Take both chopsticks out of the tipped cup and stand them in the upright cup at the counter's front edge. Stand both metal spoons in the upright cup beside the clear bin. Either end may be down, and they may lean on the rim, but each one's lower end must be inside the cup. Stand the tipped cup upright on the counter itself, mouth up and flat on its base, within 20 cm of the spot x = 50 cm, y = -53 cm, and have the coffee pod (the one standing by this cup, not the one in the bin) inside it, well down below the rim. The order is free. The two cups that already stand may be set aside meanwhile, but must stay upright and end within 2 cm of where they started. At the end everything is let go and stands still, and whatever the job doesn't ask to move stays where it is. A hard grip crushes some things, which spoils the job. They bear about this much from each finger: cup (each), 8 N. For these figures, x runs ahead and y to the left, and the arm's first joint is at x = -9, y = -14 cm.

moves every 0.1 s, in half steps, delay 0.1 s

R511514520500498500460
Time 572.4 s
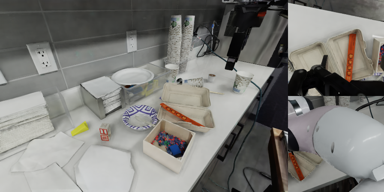C533 R573542359500600500441500419088e670458291

R521528537500494500460
R533542559500490500460
R541554576502488501460
R541554576502488501466
R542554577502488501476
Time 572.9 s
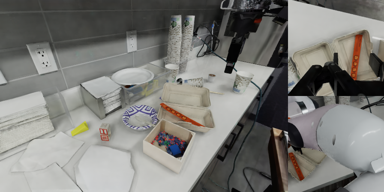C533 R577547365500600499444499417052e669458293

R541554576502486499485
R542554579504486499495
R531540559504490499500
R532542561502490501500
R534544564502488501500
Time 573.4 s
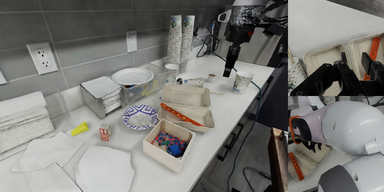C533 R584556378500600498449498414032e665456297

R541550574504486501500
R533540559504488499500
R535542560504488499500
R534544564502488499500
R539550574502486499500
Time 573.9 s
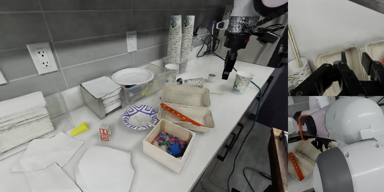C533 R589563387499600498454498411032e661455302

R532538561502490499500
R533540566502490499500
R533540572504488499500
R539544582504486499500
R531534565502490499500
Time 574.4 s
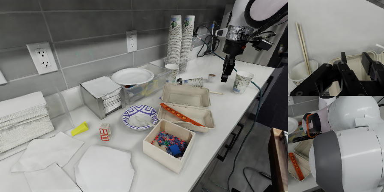C533 R595572398499600499460498409032e656455309

R531538567502490499500
R530542571502488499500
R532548578502488499500
R533558582502490501500
R528566583500490500500
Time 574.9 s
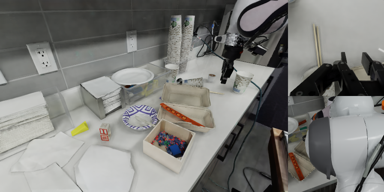C533 R601579407500600500465500406032e650455316

R522564577500492500500
R513564570
R506558560
R502550552
R502542544
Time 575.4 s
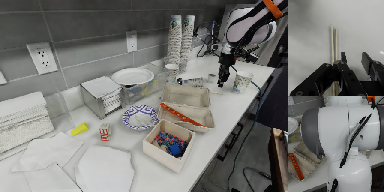C533 R606591419501600499469499405032e640459327

R502528536
R501522532
R499518527
R499516525
R498516522
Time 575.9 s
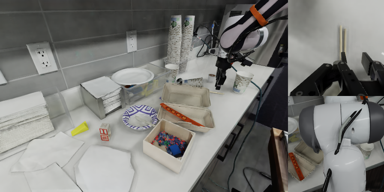C533 R606597423501600499469499405032e634461333

R498518522
R498518522
R498516520
R497510518
R496504513
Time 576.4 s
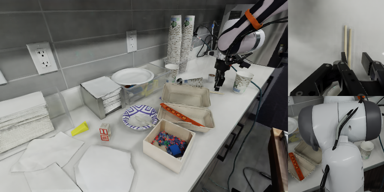C533 R606600425502600499469500405032e632463335

R495500511
R495500511
R495500509
R496500507
R498500506
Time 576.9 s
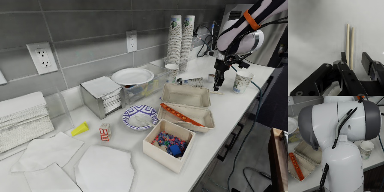C533 R606600426501600499469500405032e631463336

hold
hold
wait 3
R502506499500498500500
R504512499
R504512499
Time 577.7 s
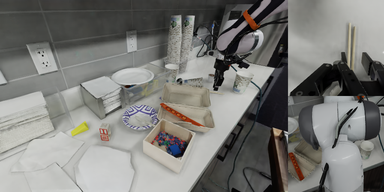C533 R606600427500600500470500405032e631464337

R505516497500496500500
R506518495
R506516495
R506516495
R506516495
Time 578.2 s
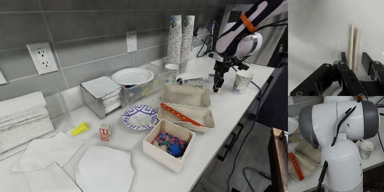C533 R607603427500600500471500404032e630465338

R504516495
R504516495
R502516494
R502516494
R502516494
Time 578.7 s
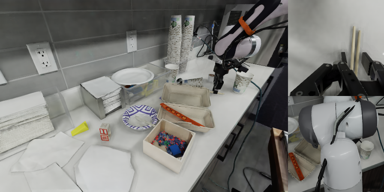C533 R607606427500600500472500404032e629466340

R502516494
R502516494
R500500500
hold
hold
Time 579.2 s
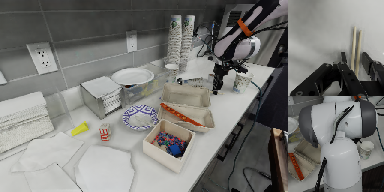C533 R607607427500600500472500404032e629466340

hold
R500500500500500500468
R500500500500500500468
R500500500500500500470
R502502499500500500480
